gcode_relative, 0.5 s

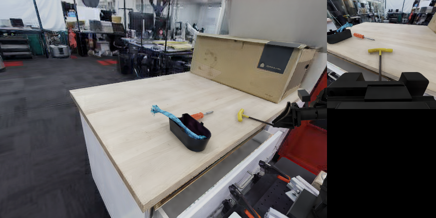R 273 -277 9, 82 40 -41, 43 -90 -2, 34. Camera 98 558 393, 69 -55 -48, -59 -80 8

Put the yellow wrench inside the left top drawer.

G91 G1 X0.5 Y0.3 Z-0.4 A0.0 B0.0 C0.0 S34.6
